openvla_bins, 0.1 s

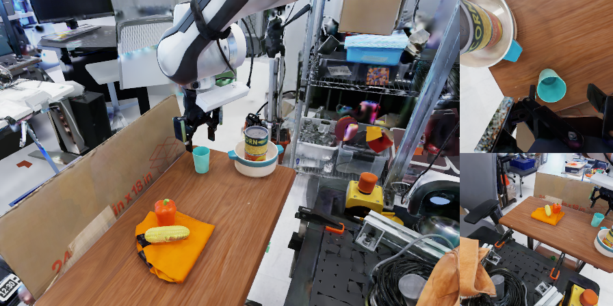R -78 -23 810, 0 83 55, -69 39 -60, 75. Camera 531, 0 -83 -56

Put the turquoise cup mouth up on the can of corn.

128 128 128 128 128 128 217
